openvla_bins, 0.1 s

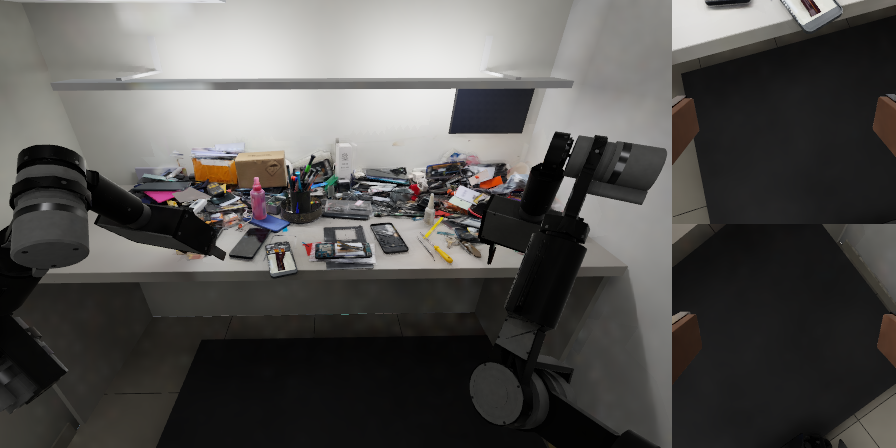R 362 86 660, 20 63 75, 81 32 -49, 74. L -256 52 609, 16 38 91, 96 13 -23, 74. Base. Camera 557, 0 -86 -50

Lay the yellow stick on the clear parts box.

128 128 128 128 128 128 255 128 128 128 128 128 128 255 132 128 128
